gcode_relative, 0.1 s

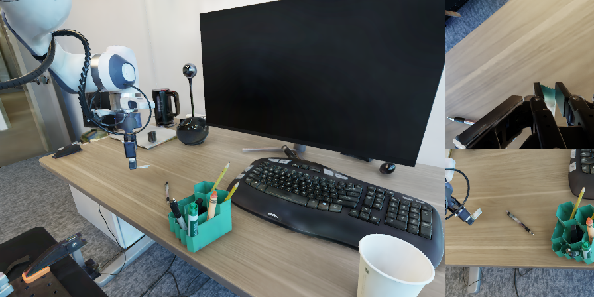R 591 331 64, -16 -12 -98, 50 85 -19, 21. Camera 258 -332 388, 70 60 -38, 64 -77 -4

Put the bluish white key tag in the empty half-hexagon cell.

G91 G1 X-1.1 Y-7.6 Z6.0 A-1.1 B2.4 C3.0 S0.0
